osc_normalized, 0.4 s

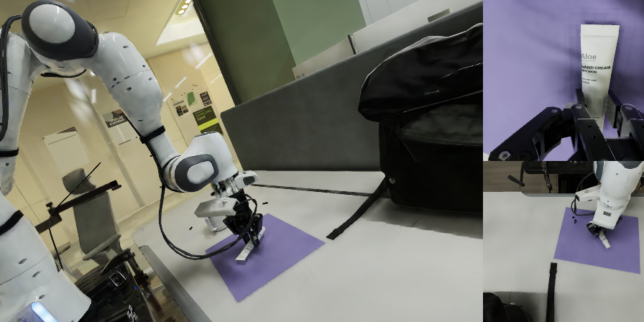R 478 -21 23, -1 1 -100, -37 93 2, 26. Camera 179 -702 403, 47 86 -19, 77 -51 -39

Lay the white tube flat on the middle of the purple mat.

[0.003, 0.000, 0.000, 0.000, 0.000, 0.000, 0.99]
